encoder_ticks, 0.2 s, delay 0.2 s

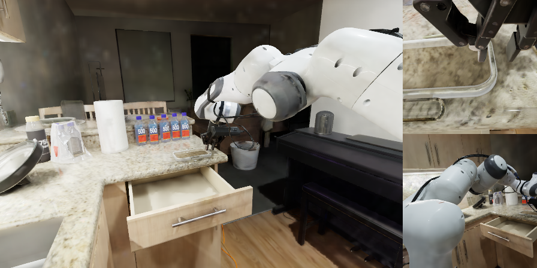R joints 14 58 -28 -65 42 139 -17, 864 -45 34, 41 6 -91, -8 -99 -11, 32. Camera 9 418 356, 87 -42 -25, -44 -90 -3
2207,2711,1725,1312,2526,3624,1852,32

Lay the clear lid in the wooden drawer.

2205,2717,1729,1310,2529,3635,1846,32
